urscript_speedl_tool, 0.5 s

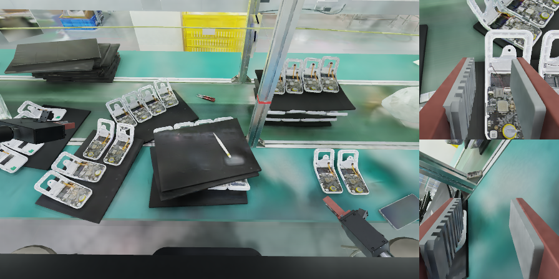R 368 588 218, -29 32 90, 56 82 -11, 28. L -494 526 473, 24 63 74, 96 -4 -28, 21. Base. Head 0 52. Camera 697, 1 79 62, 100 -1 0

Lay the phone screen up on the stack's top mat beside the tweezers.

speedl(in_tool([0.109, 0.161, -0.148, 0.18, 0.51, 0.54]), a=5) # right
rq_move(133) # right
speedl(in_tool([0.000, 0.000, 0.000, 0.00, 0.00, 0.00]), a=5) # left
rq_move(180) # left
set_base([0.000, 0.000, 0.000])
set_head([0.00, 0.00])
